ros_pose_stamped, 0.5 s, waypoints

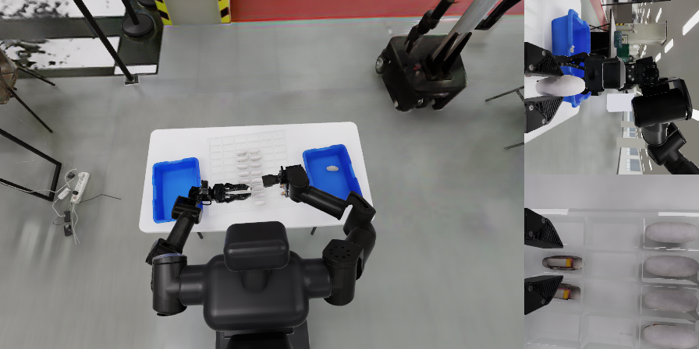R 415 -163 51, 0 0 -100, 99 11 0, 32. L 384 26 165, 1 -100 0, -100 -1 0, 23. Camera 6 -22 1328, 37 -2 -93, -5 -100 0
right_pose: {position: {x: 0.4153, y: -0.1632, z: 0.0505}, orientation: {x: -0.668, y: -0.744, z: 0.000, w: 0.001}}
right_gripper: {position: 0.0323}
left_pose: {position: {x: 0.3842, y: 0.0257, z: 0.1652}, orientation: {x: 0.503, y: -0.496, z: 0.504, w: 0.497}}
left_gripper: {position: 0.0226}

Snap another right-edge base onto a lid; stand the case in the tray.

right_pose: {position: {x: 0.4162, y: -0.1641, z: 0.0322}, orientation: {x: -0.676, y: -0.737, z: 0.002, w: 0.003}}
right_gripper: {position: 0.0176}
left_pose: {position: {x: 0.3842, y: 0.0256, z: 0.1652}, orientation: {x: 0.503, y: -0.496, z: 0.504, w: 0.497}}
left_gripper: {position: 0.0000}
